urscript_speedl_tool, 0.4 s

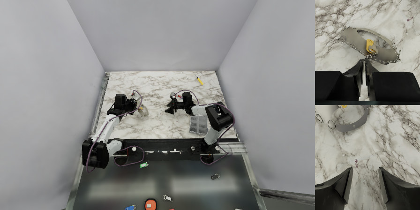R 80 888 481, -91 34 22, 28 14 95, 51. L -164 833 446, 48 64 60, 78 0 -62, 2. Camera 952, 0 87 50, 100 0 0

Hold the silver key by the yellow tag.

speedl(in_tool([-0.001, -0.016, 0.067, 0.18, 0.08, -0.13]), a=5) # right
rq_move(120) # right
speedl(in_tool([0.009, -0.001, 0.040, -0.01, 0.19, 0.00]), a=5) # left
rq_move(255) # left
